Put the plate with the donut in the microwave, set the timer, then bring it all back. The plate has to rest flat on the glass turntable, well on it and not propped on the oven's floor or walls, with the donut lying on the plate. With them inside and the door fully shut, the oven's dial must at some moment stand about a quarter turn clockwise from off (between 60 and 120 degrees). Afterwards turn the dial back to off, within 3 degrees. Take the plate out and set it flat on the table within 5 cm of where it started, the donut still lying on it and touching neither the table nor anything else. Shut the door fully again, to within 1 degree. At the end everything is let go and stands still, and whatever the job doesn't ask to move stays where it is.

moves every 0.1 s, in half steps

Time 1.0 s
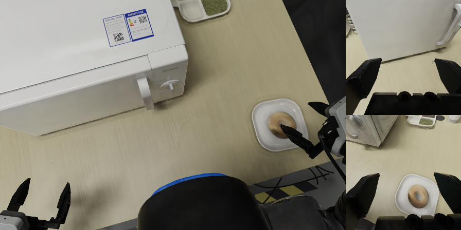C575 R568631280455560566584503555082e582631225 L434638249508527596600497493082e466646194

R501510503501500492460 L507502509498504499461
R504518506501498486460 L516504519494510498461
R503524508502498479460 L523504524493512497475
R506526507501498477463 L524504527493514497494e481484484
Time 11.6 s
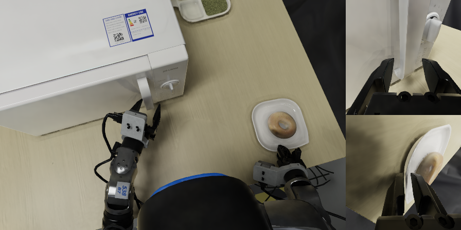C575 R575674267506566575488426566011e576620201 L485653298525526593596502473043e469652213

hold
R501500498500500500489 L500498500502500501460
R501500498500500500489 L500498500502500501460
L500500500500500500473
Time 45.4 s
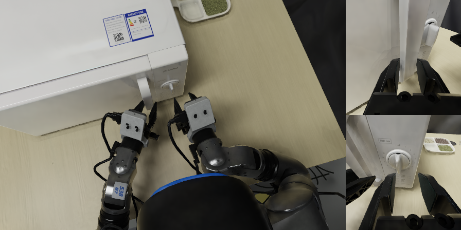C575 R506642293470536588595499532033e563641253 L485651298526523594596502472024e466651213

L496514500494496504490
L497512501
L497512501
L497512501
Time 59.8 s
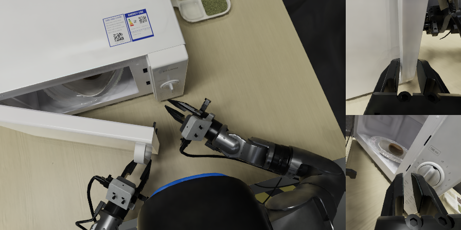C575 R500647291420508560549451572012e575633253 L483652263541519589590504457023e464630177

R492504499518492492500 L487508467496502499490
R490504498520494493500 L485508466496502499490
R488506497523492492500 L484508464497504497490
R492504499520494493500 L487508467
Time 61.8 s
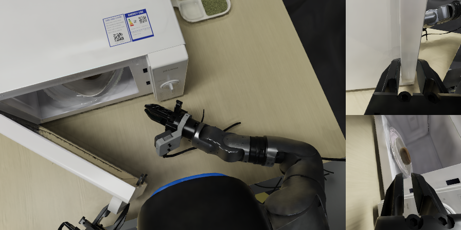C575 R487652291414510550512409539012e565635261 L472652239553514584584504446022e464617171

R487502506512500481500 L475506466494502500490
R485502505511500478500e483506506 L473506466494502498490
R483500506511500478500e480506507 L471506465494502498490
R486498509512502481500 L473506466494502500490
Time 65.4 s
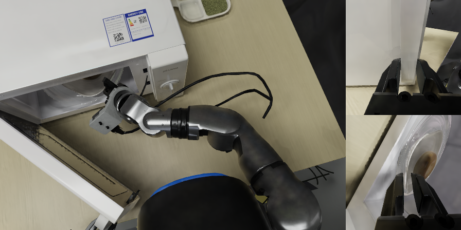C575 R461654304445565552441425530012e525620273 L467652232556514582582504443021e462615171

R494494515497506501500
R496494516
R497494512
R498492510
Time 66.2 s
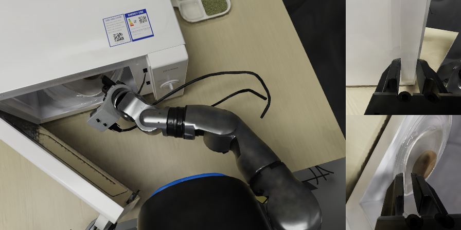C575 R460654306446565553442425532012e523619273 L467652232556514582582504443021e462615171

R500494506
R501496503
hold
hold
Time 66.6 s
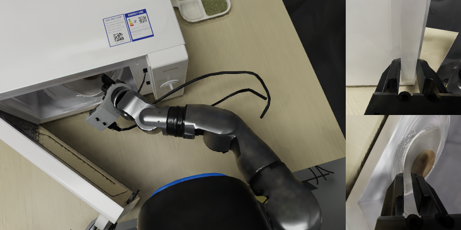C575 R460654306445565553442425533012e523619273 L467652232556514582582504443021e462615171

hold
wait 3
R499506502
R499512504
R500514506
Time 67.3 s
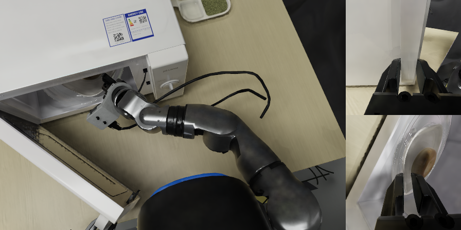C575 R460654307446565554443425533012e523619273 L467652232556514582582504443021e462615171

R499516504502498501500
R500514500
R498514499
R496512500
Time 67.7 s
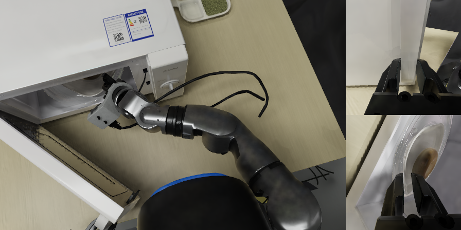C575 R460656308445564554443424532012e522619272 L467652232556514582582504443021e462615171

R497514503
R497510503
R495508502
R495506502
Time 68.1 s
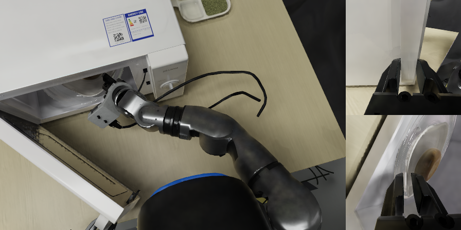C575 R459657309445564554443425532012e521619271 L467652232556514582582504444021e462615171

R495506502
R495506502
R494508504
R494508504
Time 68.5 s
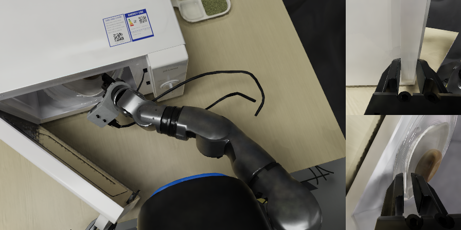C575 R458658309445564554443424532012e519619270 L467652232556514582582504444021e462615171

R497508503
R497510503
R497510501
R501508503
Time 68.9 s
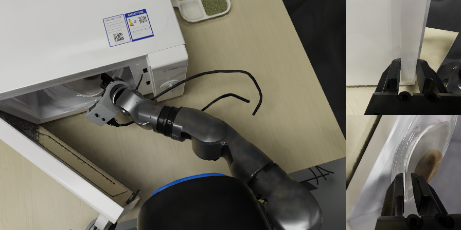C575 R458659310445564554443424532011e517618269 L467652232556514582582504444021e462615171

R499506497
R500506496
R501506496
R501506496
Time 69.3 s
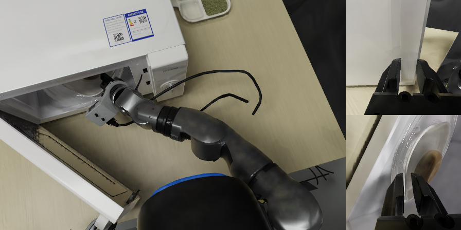C575 R457659310445564554443424532011e517618269 L467652232556514582582504444021e462615171

R501506496
R501506498
R503506499
R504506500
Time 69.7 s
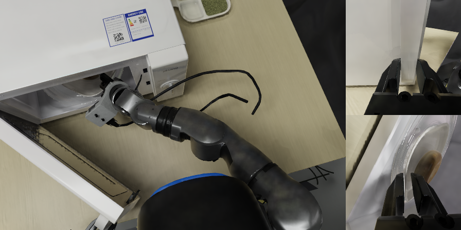C575 R457659310444563554443424531011e517618269 L467652232556514582582504444021e462615171

R503504497
R503504499
hold
hold
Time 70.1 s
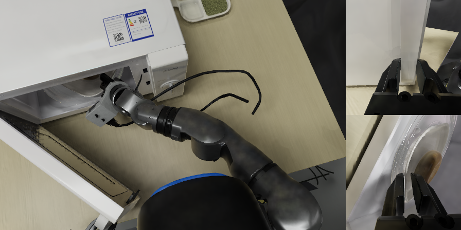C575 R457659310444563554443424531011e517618269 L467652232556514582582504444021e462615171

hold
hold
R503502499499500497489
R503502499499500497489
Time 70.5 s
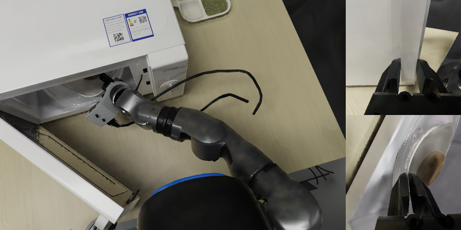C575 R458659310445564553442425532003e517618269 L467652232556514582582504444021e462615171

hold
hold
hold
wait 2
R501474498
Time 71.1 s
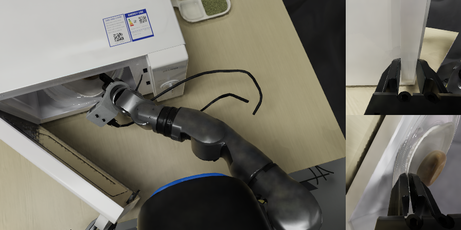C575 R458659310446565553442425532003e517618269 L467652232556514582582504444021e462615171

R504450495498500499497
R498452493
R490466494
R488478502
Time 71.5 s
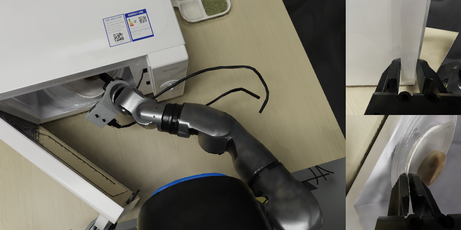C575 R459656308447568551440428534003e520617272 L467652232556514582582504444021e462615171

R491480507
R491480507
R491480507
R493486506
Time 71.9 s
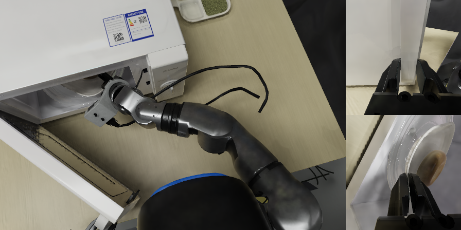C575 R459654309446567552441426533003e520617272 L467652232556514582582504444021e462615171

R495492502
R497496501
hold
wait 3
R506500490501496498497
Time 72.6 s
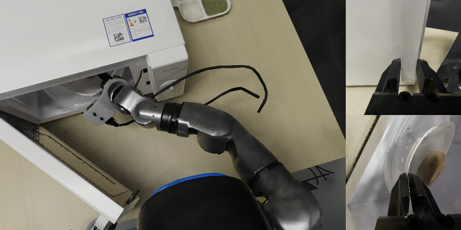C575 R458653309446566552442426533003e520617272 L467652232556514582582504444021e462615171

R514498480501492498497
R518500471499486497497
R519502467501486498497
R516500465500486500497
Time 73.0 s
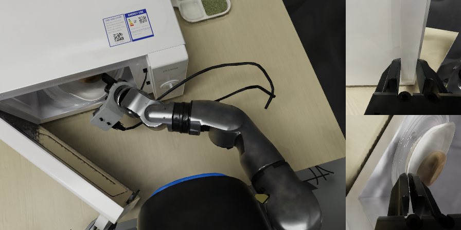C575 R461653306443566549440426530003e525618275 L467652232556514582582504444021e462615171

R516500465500486500497
R515498467500486500497
R517500468500484500497
R517500468500484500497
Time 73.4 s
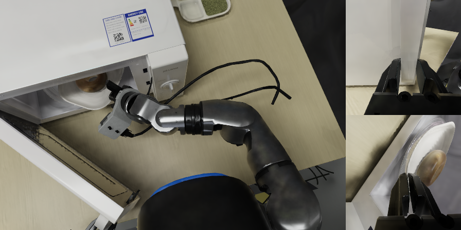C575 R465652300439566544437426524003e532619277 L467652232555514582582504444021e462615171

R517500468500484500497
R516500465500482500497
R516500465500482500497
R514500469502484501497
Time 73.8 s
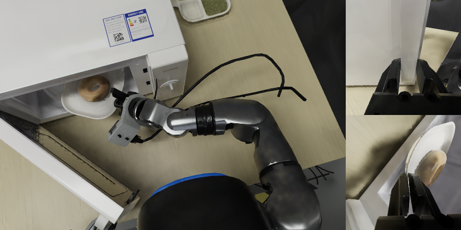C575 R468652296436566538435426519003e536619278 L467652232555514582582504444021e462615171

R516500470500484500497
R518500471500484500497
R519500469500484500497
R518500466499484502497
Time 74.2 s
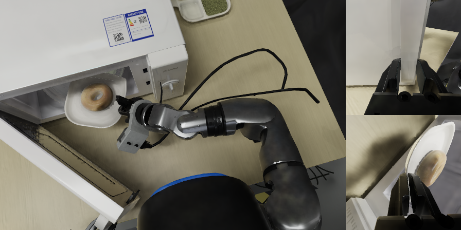C575 R471652291432566532433426511003e541619278 L467652232555514582582504444021e462615171

R518500466499484502497
R519500469499484502497
R518500471499486502497
R523502475499488502497
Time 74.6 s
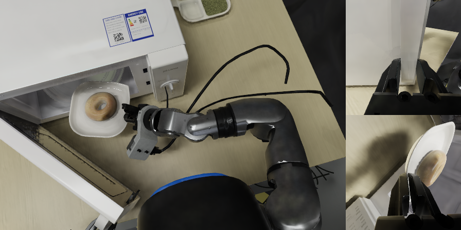C575 R475652287430566525433426506003e546619279 L467652232555514582582503444021e462615171

R524502473499490502497
R525502473501490503497
R524500473501490503497
R525502475500490500497
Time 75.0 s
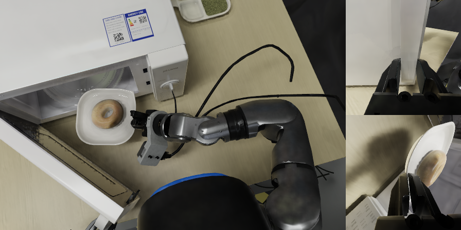C575 R479653283428566522433426502003e551619278 L467652232555514582582503444021e462615171

R525502473499490502497
R521502478499492502497
R523502481499494502497
R524502482499494502497
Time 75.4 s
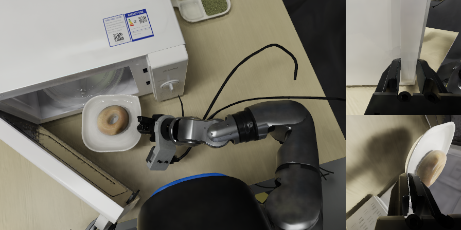C575 R483653281427566519433426499003e556619277 L467652232555514582582503444021e462615171

R531506482
R530504479500496500497e534510483
R530504479
R530502484501496503497
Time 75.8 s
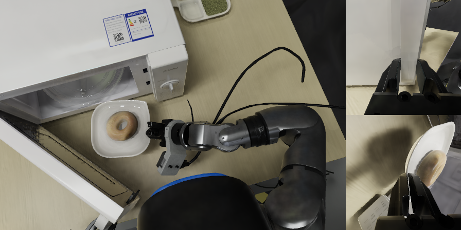C575 R489654278427567517432427498003e561620275 L467652232555514582582503444021e462615171

R531500486501496503497
R524502484
R524502484
R527504485
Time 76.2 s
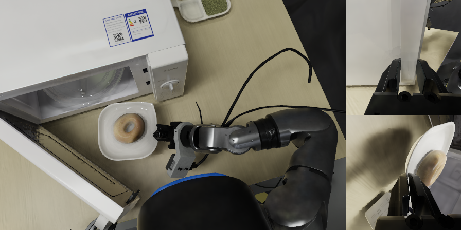C575 R493654277426566517433426497003e565619274 L467652232555514582582503444021e462615171

R534508485
R533506483
R534508483498500499497
R533508483
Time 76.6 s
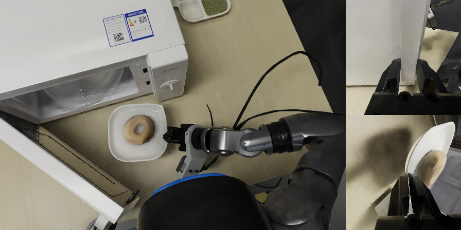C575 R499655276427566517433426497003e571617271 L467652232555514582582503444021e462615171

R533508483
R527506485497500501497
R529506486497502501497
R530508484497504501497
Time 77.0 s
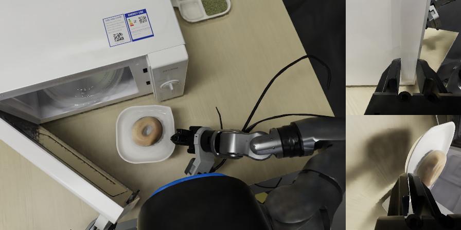C575 R504656274427566519433426498003e576614268 L467652232555514582582503444021e462615171

R536510486498506499497
R533508487
R535508488497506501497
R536508486e528492468
